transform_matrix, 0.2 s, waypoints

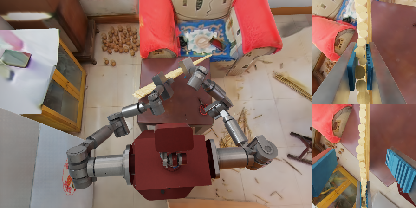R 508 -135 438, 47 12 -87, -76 -44 -47, 63. L 485 -49 387, 62 -34 -70, -77 -44 -46, 9. Camera -20 50 1416, 33 -1 -95, -6 -100 -1
right matrix: 0.446 -0.761 0.471 0.508 -0.888 -0.444 0.123 -0.135 0.115 -0.472 -0.874 0.438; gripper: 0.063
left matrix: 0.153 -0.768 0.623 0.485 -0.830 -0.441 -0.341 -0.049 0.536 -0.465 -0.705 0.387; gripper: 0.009

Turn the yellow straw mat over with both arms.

right matrix: 0.433 -0.771 0.466 0.514 -0.895 -0.430 0.121 -0.133 0.107 -0.470 -0.876 0.426; gripper: 0.058
left matrix: 0.163 -0.766 0.622 0.485 -0.829 -0.448 -0.334 -0.049 0.535 -0.461 -0.708 0.387; gripper: 0.000
